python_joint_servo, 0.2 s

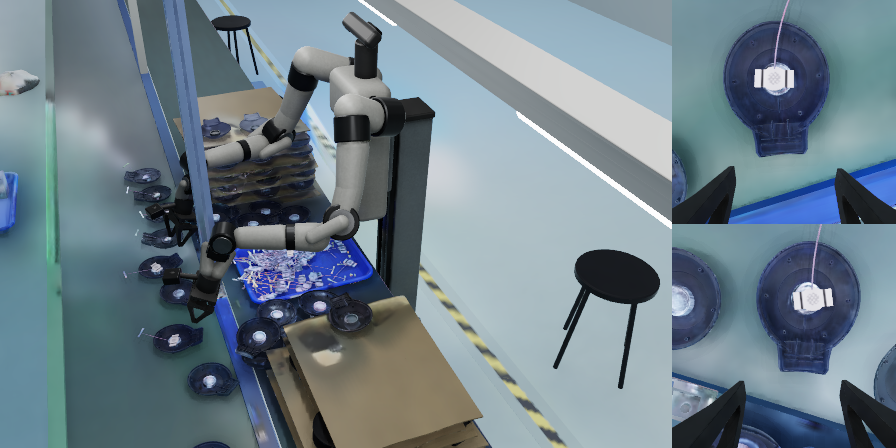R joints -15 15 -17 -90 20 73 -1, 567 -144 93, 34 13 -93, 32 -95 -1, 61. L joints -16 25 -18 -92 28 68 -2, 561 199 93, 35 -11 -93, -31 -95 0, 61. Torso joints 709. Base. Camera 643 1531 1245, -27 -78 -56, -94 33 0
right.servo_j([-0.254, 0.258, -0.304, -1.578, 0.352, 1.273, -0.018])
right.gripper.move(0.061)
left.servo_j([-0.272, 0.443, -0.319, -1.598, 0.490, 1.195, -0.031])
left.gripper.move(0.061)
torso.move(0.709)
base.move(0.000, 0.000, 0.000)

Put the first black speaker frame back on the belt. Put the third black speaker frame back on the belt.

right.servo_j([-0.251, 0.261, -0.304, -1.578, 0.352, 1.273, -0.018])
right.gripper.move(0.062)
left.servo_j([-0.270, 0.445, -0.319, -1.596, 0.490, 1.195, -0.031])
left.gripper.move(0.062)
